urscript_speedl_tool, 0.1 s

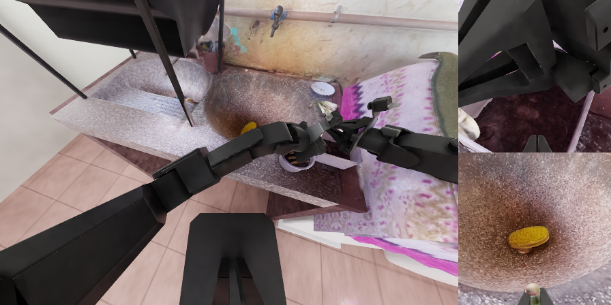R 312 309 274, -54 38 75, 81 -1 59, 5. L 284 325 212, 93 36 9, 10 0 -100, 1. Base. Camera 398, 0 87 50, 100 0 0

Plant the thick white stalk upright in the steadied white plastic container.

speedl(in_tool([-0.017, -0.004, -0.005, 0.00, -0.03, 0.01]), a=5) # right
rq_move(250) # right
speedl(in_tool([0.000, 0.000, 0.000, 0.00, 0.00, 0.00]), a=5) # left
rq_move(251) # left
set_base([0.000, 0.000, 0.00])
